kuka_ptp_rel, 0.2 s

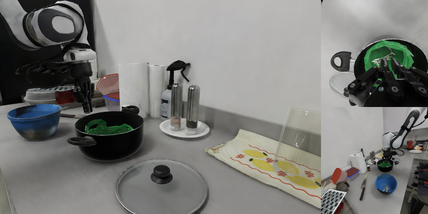R joints 14 17 -6 -132 -14 150 71, 533 62 152, 4 -11 -99, 77 64 -4, 16. Camera 239 -596 368, 68 68 -29, 71 -70 2

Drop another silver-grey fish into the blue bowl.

PTP_REL {A1 -1.52, A2 2.02, A3 -1.03, A4 1.76, A5 -0.25, A6 0.74, A7 -1.25}
GRIP(16.2)
